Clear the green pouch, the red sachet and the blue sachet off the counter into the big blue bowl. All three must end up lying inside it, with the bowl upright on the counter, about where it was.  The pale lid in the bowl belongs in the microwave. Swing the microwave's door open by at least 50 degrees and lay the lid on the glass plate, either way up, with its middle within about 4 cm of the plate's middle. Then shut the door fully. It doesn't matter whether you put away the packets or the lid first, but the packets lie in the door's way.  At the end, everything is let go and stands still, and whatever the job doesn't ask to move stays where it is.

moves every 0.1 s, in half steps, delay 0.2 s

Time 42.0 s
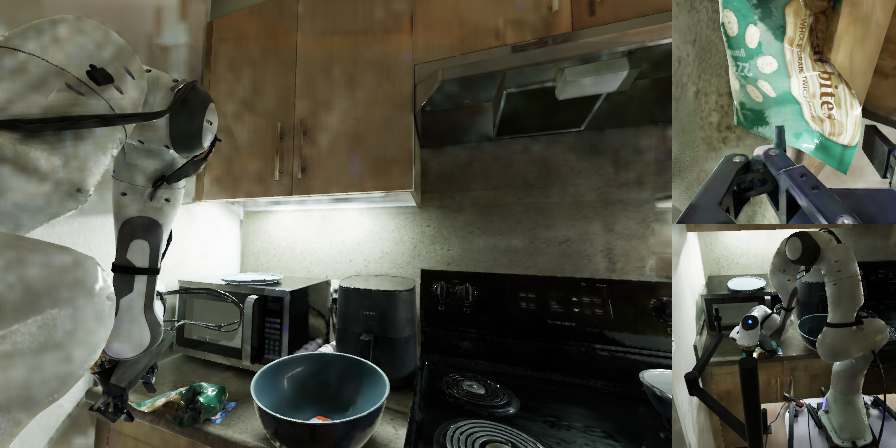C496 R387601417511586549483550415061e428453342

R496498497
R496498497
R496498497
R497498499
hold
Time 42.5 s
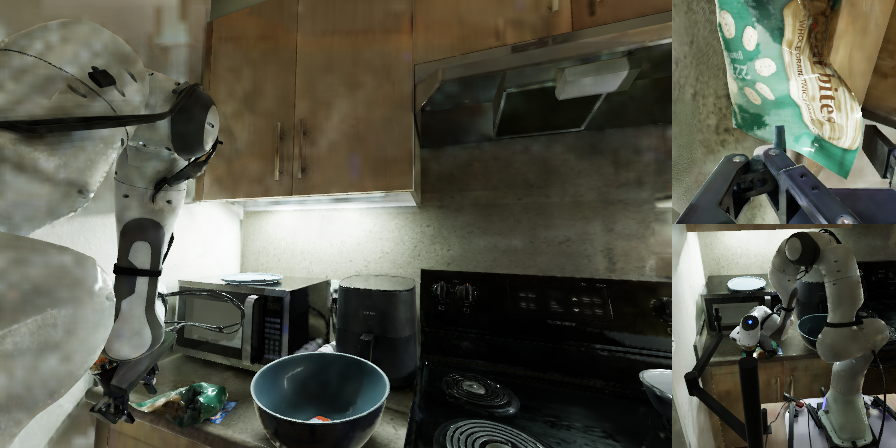C496 R387601417510587549483550415061e428453343

hold
hold
hold
R502498499500500500460
R502498499500500500460
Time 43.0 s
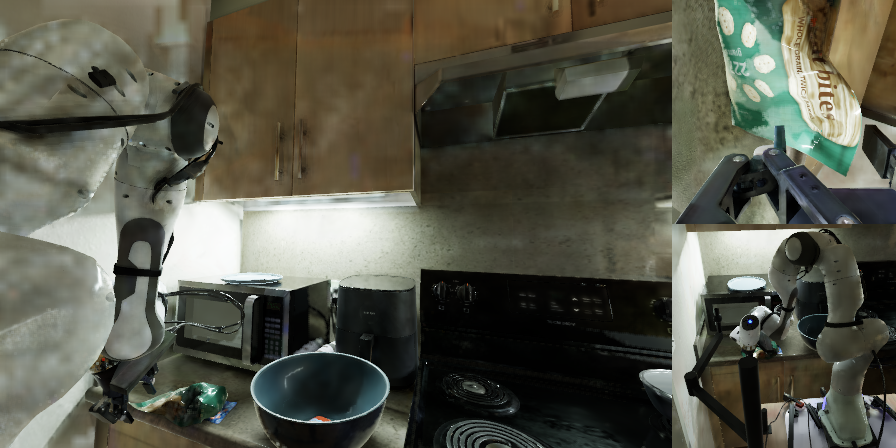C496 R387601417510587549483550415060e428453343

R502498499500500500460
R502498499500498500460
R500498500500498500460
R500498500500500500469
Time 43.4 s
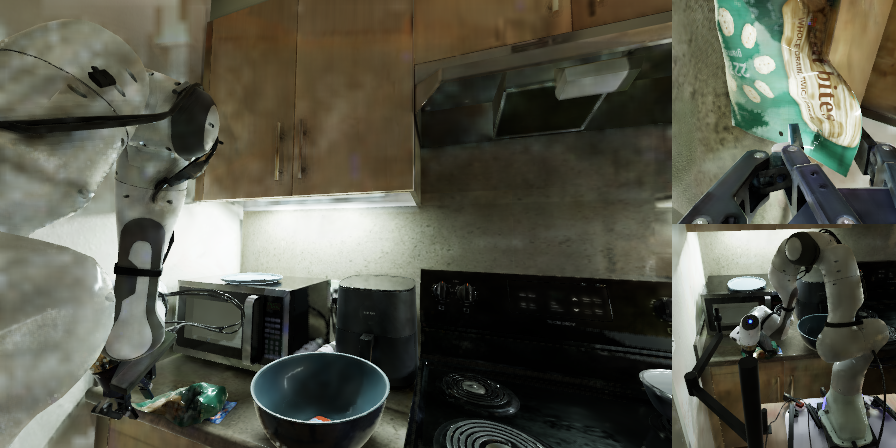C496 R387601417509587549483550415031e428453343

R502498499499500498476
R501500497499500498479
R501502497499500498481
R501502497499500498481
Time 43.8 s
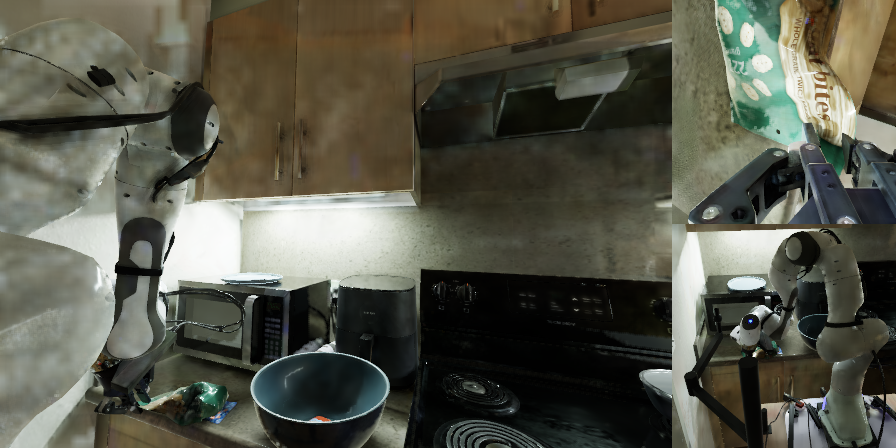C496 R387601418509587549483550415019e428453343

R501502497499500498482
R501502497
R500502496
R500502496
R500502496
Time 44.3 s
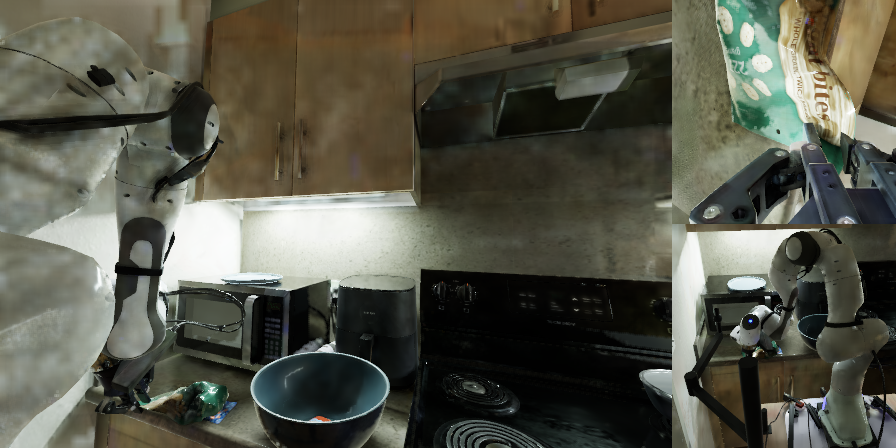C496 R387601418509587549484550415018e428453342

R499458485
R496412475
R502370465500504500490
R510340460503506501490
R534328461502516499486
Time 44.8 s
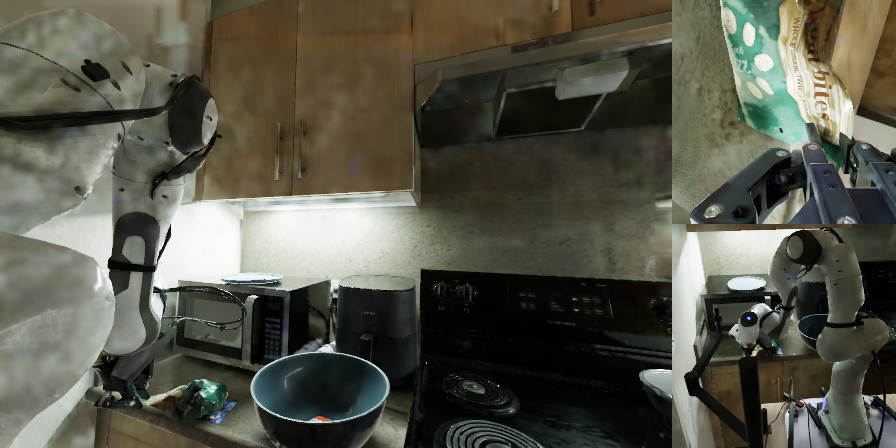C496 R386594417510588547483548414014e428449336

R553328464499526498490
R573334472499532498493
R585338477498534496495
R611358478499538494500
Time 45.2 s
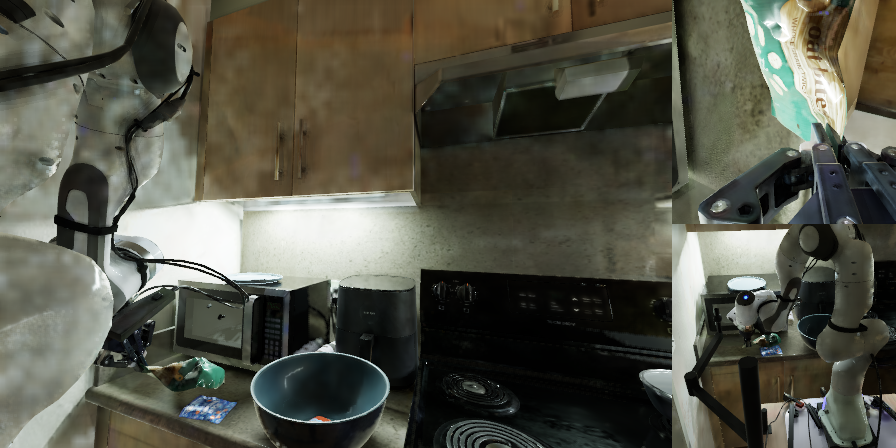C496 R388572414513589543472545415005e427438317

R626376480496542493500
R626412481497538495500
R622442486497534495496
R615464490497530495496
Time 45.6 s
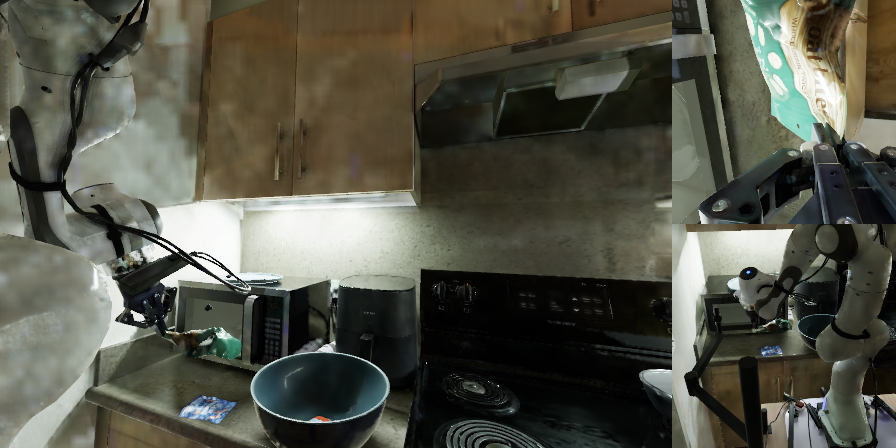C496 R404553413522590537457543421005e426433299

R584478491498522496496
R581484495496520497496
R586484494496522497496
R597484495496524497496
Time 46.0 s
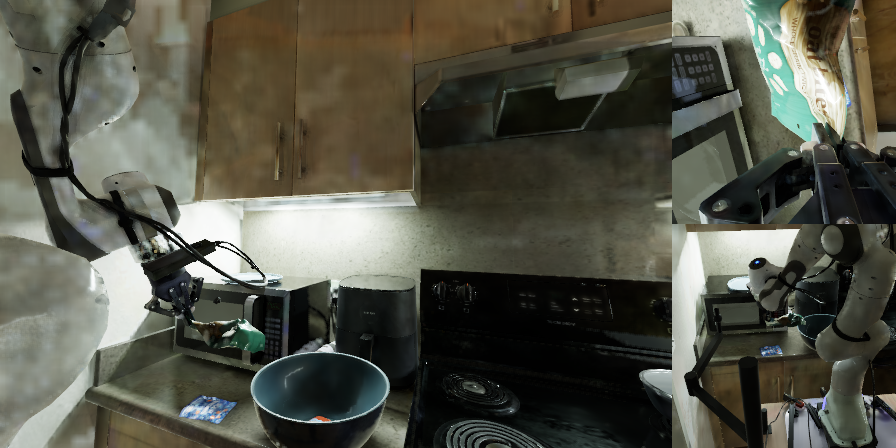C496 R418550412526591533448542426005e427432293

R578482497498520496496
R580482497498520496496
R585482497496522497496
R598480499495526496496
